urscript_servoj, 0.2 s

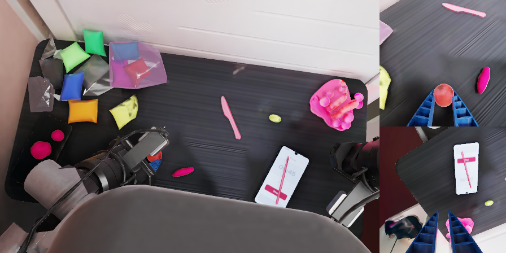R joints -37 -80 61 -118 115 -63 -11, 270 -292 132, 2 4 -100, 44 90 4, 16. L joints 13 20 -30 -107 -163 -43 -73, 256 86 15, 45 -38 -81, -64 -77 0, 26. Camera 140 -14 941, 20 3 -98, 16 -99 0
servoj([-0.6484, -1.4001, 1.0609, -2.0670, 2.0129, -1.0934, -0.1838]) # right
rq_move(213) # right
servoj([0.2261, 0.3560, -0.5271, -1.8615, -2.8375, -0.7572, -1.2781]) # left
rq_move(190) # left

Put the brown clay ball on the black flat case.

rq_move(210) # right
servoj([0.2486, 0.3687, -0.5148, -1.9794, -2.8488, -0.8480, -1.3004]) # left
rq_move(255) # left
